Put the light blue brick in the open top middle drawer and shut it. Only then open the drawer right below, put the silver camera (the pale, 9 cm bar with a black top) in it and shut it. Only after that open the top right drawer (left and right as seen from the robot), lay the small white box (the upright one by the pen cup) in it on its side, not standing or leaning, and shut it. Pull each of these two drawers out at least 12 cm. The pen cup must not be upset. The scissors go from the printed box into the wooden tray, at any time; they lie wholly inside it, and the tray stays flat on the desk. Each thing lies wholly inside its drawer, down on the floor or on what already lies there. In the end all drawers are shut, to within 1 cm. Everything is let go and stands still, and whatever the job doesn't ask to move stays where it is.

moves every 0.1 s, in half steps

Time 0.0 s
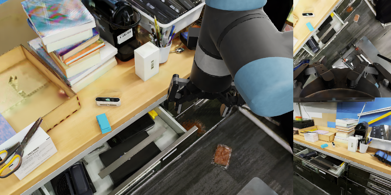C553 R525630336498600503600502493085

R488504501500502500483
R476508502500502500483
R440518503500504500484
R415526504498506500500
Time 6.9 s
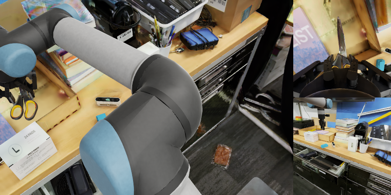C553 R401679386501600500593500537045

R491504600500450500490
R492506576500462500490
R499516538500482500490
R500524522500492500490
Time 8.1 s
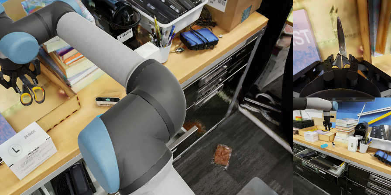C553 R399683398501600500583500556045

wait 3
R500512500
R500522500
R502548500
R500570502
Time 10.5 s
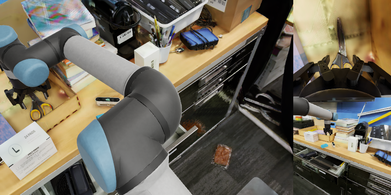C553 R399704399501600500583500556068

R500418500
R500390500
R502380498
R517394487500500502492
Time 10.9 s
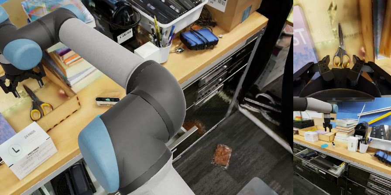C553 R400687398501600500583500556068

R534416476500500502492
R566450455500500502493
R587464442
R615486434500504500500
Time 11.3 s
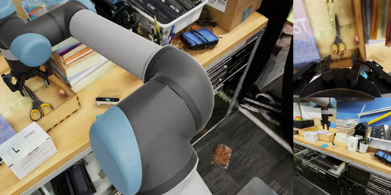C553 R412678390500600499583500556060

R623494441502508500500
R634512454502514500500
R635524466502518500500
R636534476500522500500
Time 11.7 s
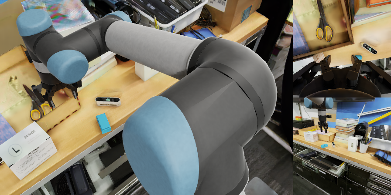C553 R436681381501600500587500549060

R636536478500522500500
R618532481500520500500
R602528482500516500500
R567518489500510502500
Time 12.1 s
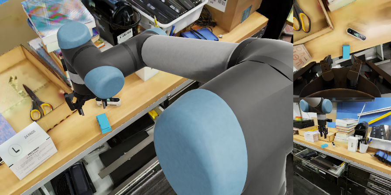C553 R457687377501600500592500538060

R547514493500506502500
R520504499
R508502501
hold
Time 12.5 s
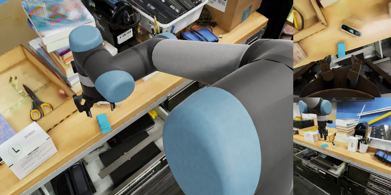C553 R461688377500600500593500537060

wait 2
R500512502
R500526502
R500556504500498500500
R498578506500496500500
R500580504
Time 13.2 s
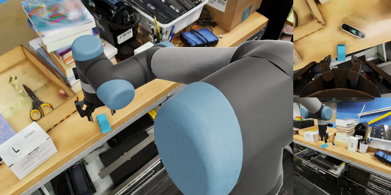C553 R460697378499600500593500538060

R500566502498496498500
R502546500
R502538500
R500520500500500500460
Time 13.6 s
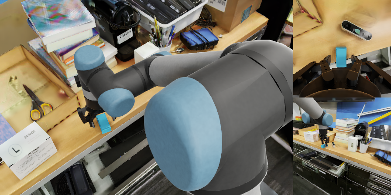C553 R460705378500600500592500539060

R500510498500500500460
R500498498500500500460
R502496498500500500460
R500496500500500500470
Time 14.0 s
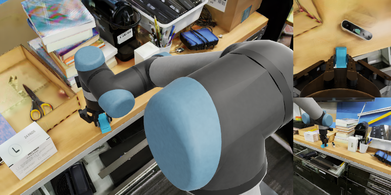C553 R460705378500600500592500539030

R500498500500500500470
R500500500500500500470
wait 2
R502488498
R502476496
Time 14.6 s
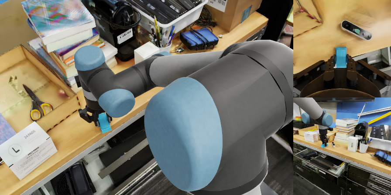C553 R461704378500600500592500539030

R515454491500498500490
R525442488500496500490
R557450482500488500490
R580470478500482500490
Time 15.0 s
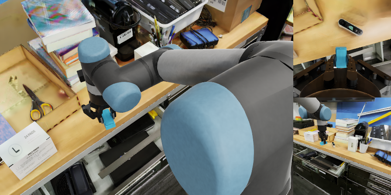C553 R467695375500600500590500543030

R617488471500474500490
R633492468500472500490
R633508470500472500490
R616520475500474500490
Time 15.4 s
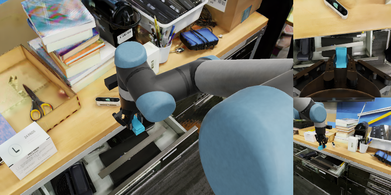C553 R489695370500600500582500558030

R584552482500480500490
R559574488500486500490
R526596498500494500490
R512602503
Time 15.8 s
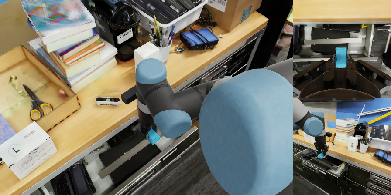C553 R499708368500600500577500564030

R500580504
R500556502
R500524500
R502512498
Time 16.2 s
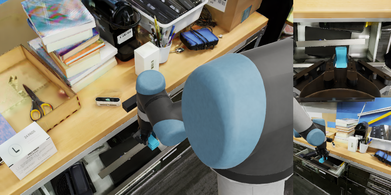C553 R499717369500600500577500564030

R502504498
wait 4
R500512500
R500522500
R500548498
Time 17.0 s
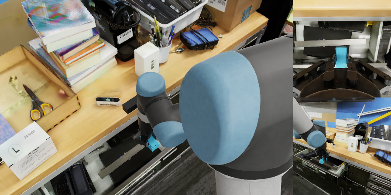C553 R499720368500600500577500564030

R500566498
R500566498
R500554498
R500536498
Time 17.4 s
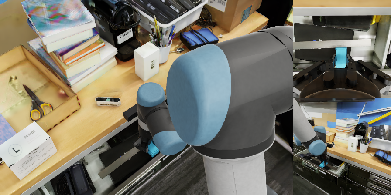C553 R499730368500600500577500564030

R500530498
R498514500500498500530
R498506500500498500530
R498500500500500500530
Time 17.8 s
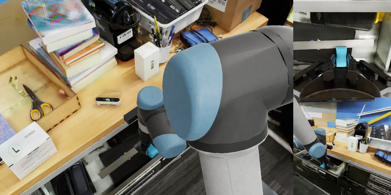C553 R499733368500600500576500565043

R498500500500500500523
R498500500500500500511
hold
hold
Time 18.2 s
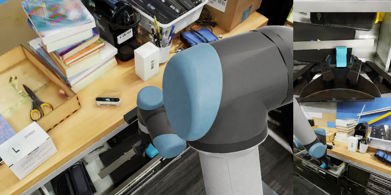C553 R499733368500600500576500565060

hold
R500488500
R500474500
R500442500
R502418498
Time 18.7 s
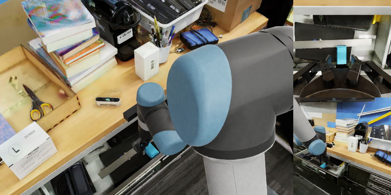C553 R499727368500600499576500565060

R513416487508500507500
R524432474515500511500
R548464445526500522500
R564484429534500529500
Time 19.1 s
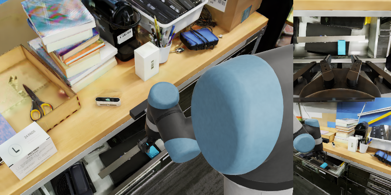C553 R504717362492599510576500565060

R568510423536500533500
R559520436534500529500
R539552459526500522500
R524574474521500516500
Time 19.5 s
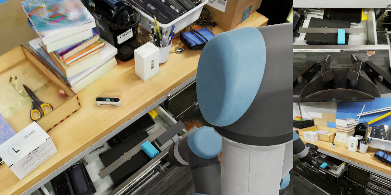C553 R514723351475592529576500565060

R509582493511500511500
R502570498508502507500
R491540513504502504500
R482520521504500504500
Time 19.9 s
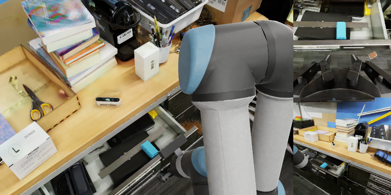C553 R513734351472590534577500564060

R480502525
R482500521504500502500
R480500525
R476498530504500502500
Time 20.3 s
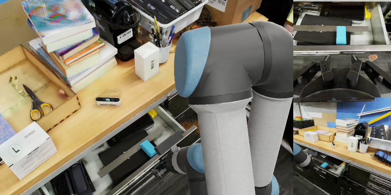C553 R510735355470589535576500564060

R458498551506500504500
R443498570508500507500
R425498589511500509500
R421498596511500509500
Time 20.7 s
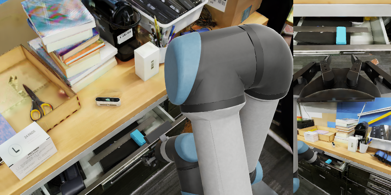C553 R500735368467586539576500565060

R423496591511500509500
R429498585510500507500
R449498562506500504500
R463500545
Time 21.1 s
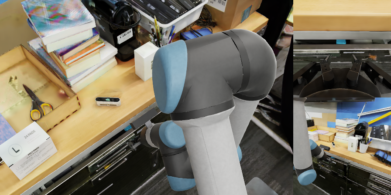C553 R488735382464582543576500565060

R476500528
R480498525
R489498513
R496498506
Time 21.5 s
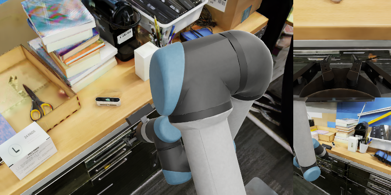C553 R485735385464582543576500565060

hold
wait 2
R509502493
R515508483
R520528475500502502500
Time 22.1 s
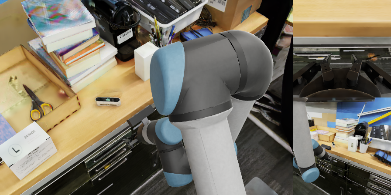C553 R486736383463582544576500565060

R518544475500506502500
R507580486500512500500
R496604496498518498500
R488618503498518498500
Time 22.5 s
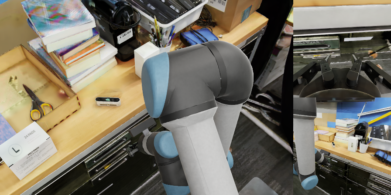C553 R487750382467582546581500558060

R490610501498518500500
R492580501498512500500
R494556500498510500500
R498524500
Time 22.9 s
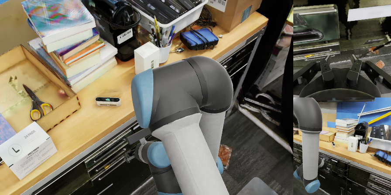C553 R486763382471583548585500552060

R500512500
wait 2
R498502502
R496502506
R491504513
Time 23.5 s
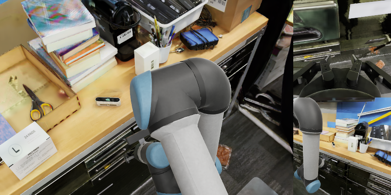C553 R485764383471583548586500551060

R489504517
R487504519
R487502515
R489502511
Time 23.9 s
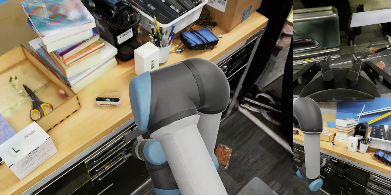C553 R483765386471583548586500551060

R491500507
R499500508
R504500506
R509500509
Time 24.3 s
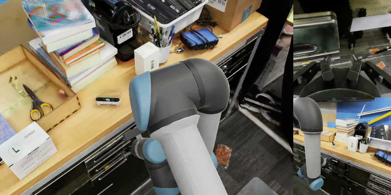C553 R483765387471583548586500552060

R511500511
R513500511
R511500511
R511498509
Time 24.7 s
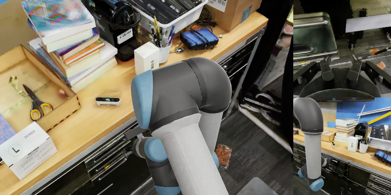C553 R483765388470583547585501552060

R511498509
R514498505
R518498503500502498500
R525498494496502496500
R531498486494502494500
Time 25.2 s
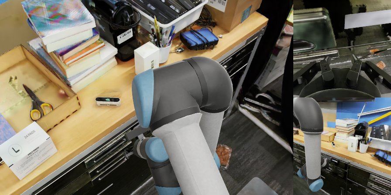C553 R484765386471584546585501553060

R540498475491502491500
R547498467489502491500
R553498460489502491500
R553498458490504493500
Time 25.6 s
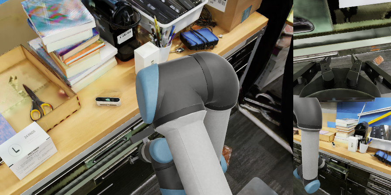C553 R491765379474588540585501553060

R553498458494504496500
R553498460
R553498460
R553498460
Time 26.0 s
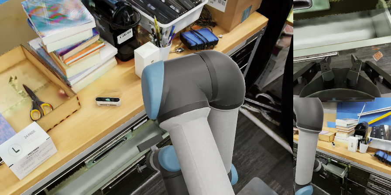C553 R498765370475589538585501553060

R553498460
R553498460
R551498462
R549498464
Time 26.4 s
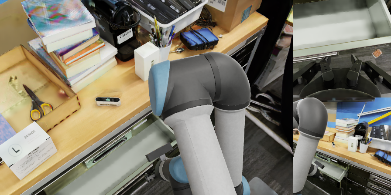C553 R506765361475589538585501553060

R542498471
R538498479
R529498488
R525498494
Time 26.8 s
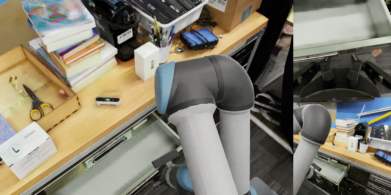C553 R510765356475589537585501553060

R514498501
R510498503
R502498502
R496498498
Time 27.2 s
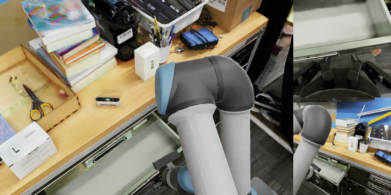C553 R510765355476589538585501552060

R496498496
R496498498
hold
hold
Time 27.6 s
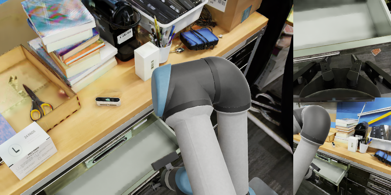C553 R510765354476589538586500552060

hold
hold
R507492492
R513486483
R518468477500496498492
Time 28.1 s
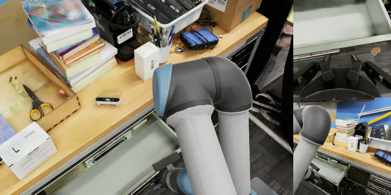C553 R511763353476589539586500552059

R518454477500492498492
R511420487498484496493
R506396494496478494500
R496368504495472492500
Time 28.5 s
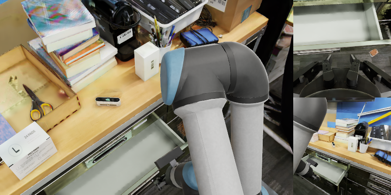C553 R513748350476590535580498560052

R492358505495468492500
R479354518495466492500
R468356528495464492500
R451364540495464492500
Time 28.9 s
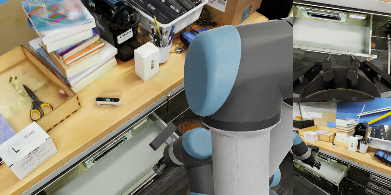C553 R509723354474593526565497576052

R440372548495462492500
R432378555495462490500
R432380557495460490500
R425388565495460490500
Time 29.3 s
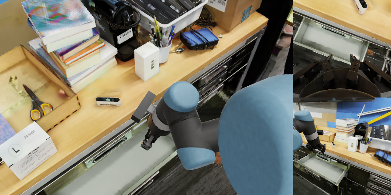C553 R497701364475595517545496589052

R420396572495460490500
R412420584493462489500
R407438591493464489500
R402472599495466492500
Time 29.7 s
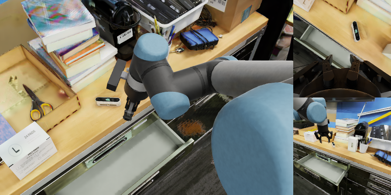C553 R481686380479597507522497597052

R400488603495468492500
R413506594494472494500
R424508581494478494500
R450510552496484496500
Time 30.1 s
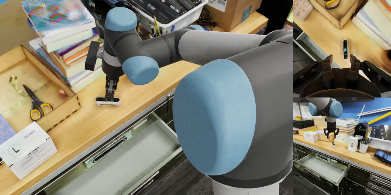C553 R466686396482598502506499600052

R465508536498490496500
R485506513
R494504504
R498504496
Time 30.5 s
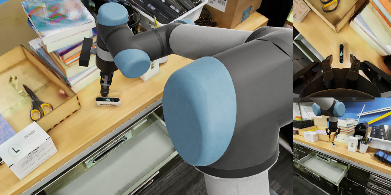C553 R463687399483599501503500600052

R500504498
R500504498
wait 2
R500516500
R500528500
R500558500500502500500
R502580500
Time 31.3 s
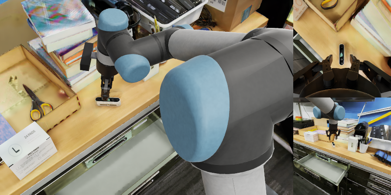C553 R462693400483599501504500600052

R502582500
R502568500500502500500
R502546500
R502538500
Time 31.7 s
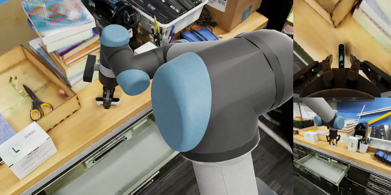C553 R462704400483599501505500600052

R502520500500500500460
R502510500500500500460
R502502500500500500460
R502502500500502500464
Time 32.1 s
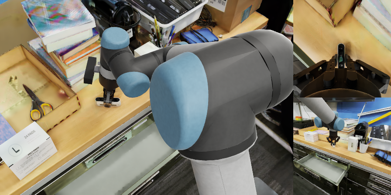C553 R462706400483599501504500600022

R502502500498502500478
R502502500498500500478
R502502498500500500478
hold
